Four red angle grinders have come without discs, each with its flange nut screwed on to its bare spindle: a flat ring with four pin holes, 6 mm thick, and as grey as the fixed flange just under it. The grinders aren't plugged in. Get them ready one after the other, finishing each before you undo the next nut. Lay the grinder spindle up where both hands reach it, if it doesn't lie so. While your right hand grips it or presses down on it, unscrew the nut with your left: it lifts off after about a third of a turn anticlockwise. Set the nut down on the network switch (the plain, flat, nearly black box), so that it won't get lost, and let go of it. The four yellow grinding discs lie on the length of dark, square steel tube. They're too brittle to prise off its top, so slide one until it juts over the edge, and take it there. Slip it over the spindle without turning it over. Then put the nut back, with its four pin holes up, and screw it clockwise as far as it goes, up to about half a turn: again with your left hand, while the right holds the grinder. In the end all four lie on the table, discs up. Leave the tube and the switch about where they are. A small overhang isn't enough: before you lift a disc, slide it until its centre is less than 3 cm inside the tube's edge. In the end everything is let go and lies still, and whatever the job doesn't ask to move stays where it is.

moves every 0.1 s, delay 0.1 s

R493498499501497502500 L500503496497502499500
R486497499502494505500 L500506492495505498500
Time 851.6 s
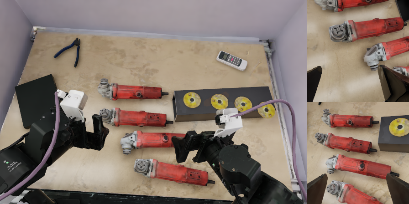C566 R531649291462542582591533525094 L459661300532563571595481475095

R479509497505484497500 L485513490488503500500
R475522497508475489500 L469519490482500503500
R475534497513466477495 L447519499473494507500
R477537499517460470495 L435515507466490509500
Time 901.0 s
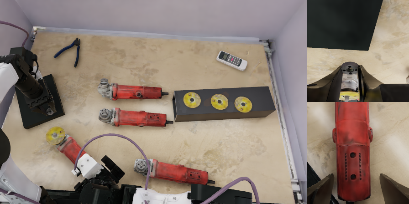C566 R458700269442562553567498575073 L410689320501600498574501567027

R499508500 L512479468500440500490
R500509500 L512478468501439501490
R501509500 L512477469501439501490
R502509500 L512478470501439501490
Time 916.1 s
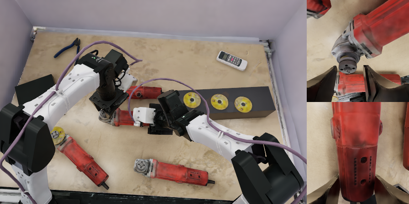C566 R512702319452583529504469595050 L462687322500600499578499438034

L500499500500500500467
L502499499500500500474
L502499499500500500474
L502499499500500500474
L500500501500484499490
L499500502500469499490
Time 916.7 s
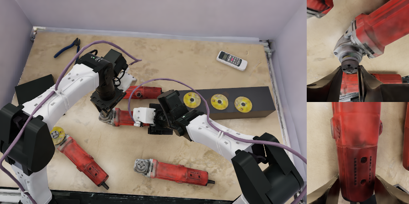C566 R512702320452583529504469595050 L461687322500600499580499440027

L499500503500447499490
L499500503500432499490
L499500503500422500490
L499499503500418500490
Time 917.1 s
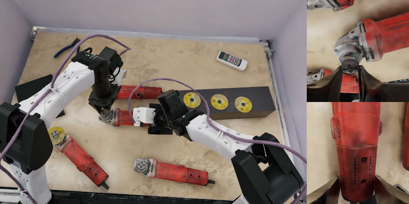C566 R512702320452583529504469595050 L461687322502600498600498493027

L500499502501416500490
L500498502501415501490
L501498502501415501490
L501497502500415501490
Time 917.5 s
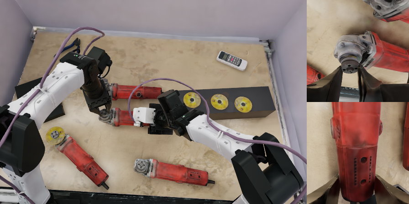C566 R512702320452583529504469595050 L460687322502600499577498564027

L500499500499421501490
L499500500499428502490
L499500500499449502490
L499501500499467502490
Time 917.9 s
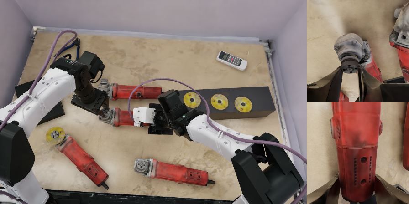C566 R512702320452583529504469595050 L460687321502600499530500595027

L500501501500482502490
L500501501501490502490
L500501501501494502490
L500501501501495502490
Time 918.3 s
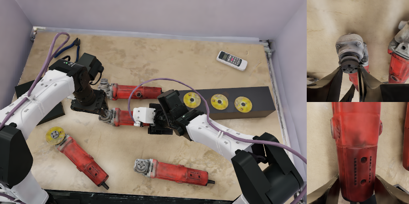C566 R512702320452583529504469595050 L460687321501600498517502599027

L500501501501497502490
hold
hold
hold
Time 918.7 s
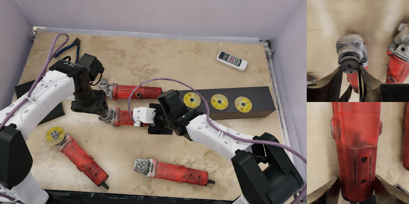C566 R512702320452583529504469595050 L460687321500600499514501599027

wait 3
L499497499
L499493498
L498490497499501500490
L498487496
R500500500500501500524 L489481501500502500490
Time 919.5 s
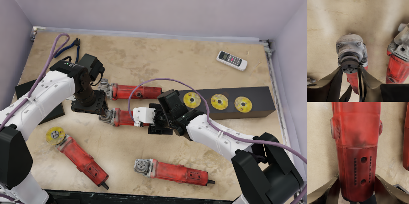C566 R512702320452583529504469595050 L460687321500600499514501599027

R500500500500501500524 L481475507502504499490
R500500500500501500523 L461479511503518499490
R501497499 L442486513503531500490
R502498498 L426495512502544501490
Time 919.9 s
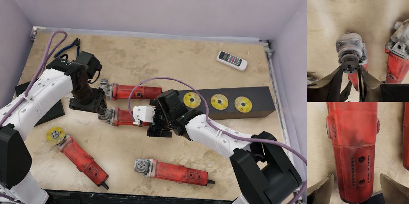C566 R512702320452583530507469595073 L455685324502600500524500597027

R502498498 L422501510502553503490
R506495491498497497500 L430506508500561502490
R509493485496498495500 L434509508500565501490
R506476484498498497500 L433509512501567500490
